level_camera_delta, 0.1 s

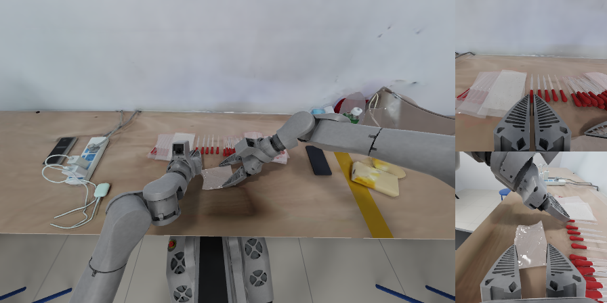R -26 545 249, -71 69 -12, -16 0 99, 80. L -152 536 353, 0 62 78, 100 0 1, 7. Base. Camera 566, -2 83 55, 100 2 0

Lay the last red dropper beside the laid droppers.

R500500500500500500497 L498499505501498501497 B500500500
